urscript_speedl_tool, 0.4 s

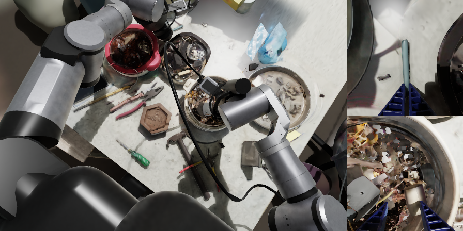R 166 828 213, -8 94 33, 62 -21 76, 45. L -23 876 495, 30 92 23, 39 10 -91, 7. Camera 889, 0 98 19, 100 0 0

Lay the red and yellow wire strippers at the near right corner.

speedl(in_tool([0.012, 0.007, -0.044, 0.00, 0.00, -0.01]), a=5) # right
rq_move(142) # right
speedl(in_tool([0.014, -0.001, -0.045, 0.00, 0.00, 0.00]), a=5) # left
rq_move(251) # left
